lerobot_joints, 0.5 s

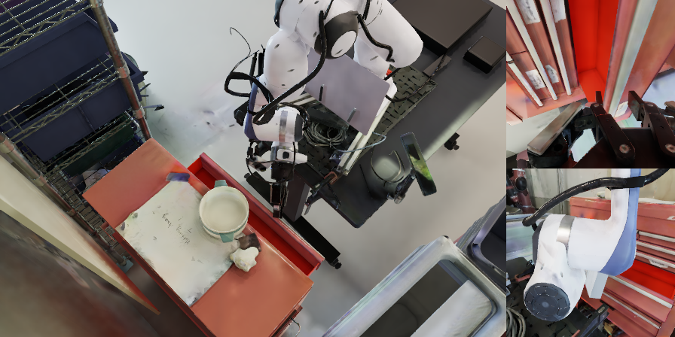R joints -10 41 3 -142 132 108 99, 494 122 -233, 71 64 -31, -37 -4 -93, 36. Camera 864 417 1030, -30 -33 -89, -75 66 0
{"j1.pos": -9.7, "j2.pos": 41.4, "j3.pos": 3.4, "j4.pos": -141.8, "j5.pos": 132.3, "j6.pos": 108.0, "j7.pos": 98.5, "grip.pos": 43}

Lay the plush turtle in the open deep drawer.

{"j1.pos": -8.4, "j2.pos": 36.1, "j3.pos": 2.3, "j4.pos": -143.5, "j5.pos": 121.0, "j6.pos": 108.7, "j7.pos": 94.9, "grip.pos": 43}
